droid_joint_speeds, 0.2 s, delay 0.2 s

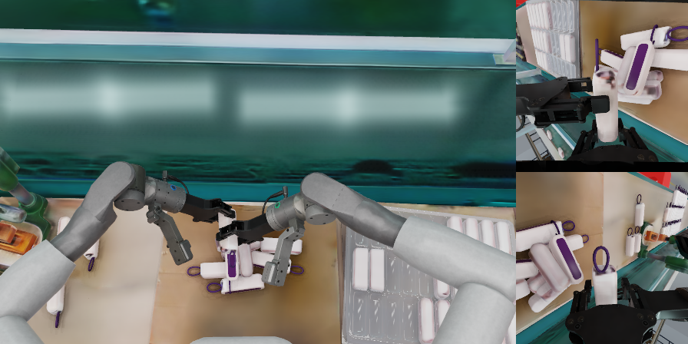R joints 93 33 -108 -89 -10 -37 23, 400 58 186, -8 71 -70, -5 70 71, 49. L joints -66 49 70 -88 13 -48 -48, 456 70 178, 5 -70 -71, -8 71 -70, 28. Camera 59 -4 1197, 45 0 -89, 2 -100 1

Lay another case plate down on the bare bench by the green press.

[0.42, 0.35, -0.18, -0.44, 0.90, 1.01, 0.93, 0.30, -0.02, 0.41, 0.08, -0.27, -0.05, -0.06, -0.29, 1.00]
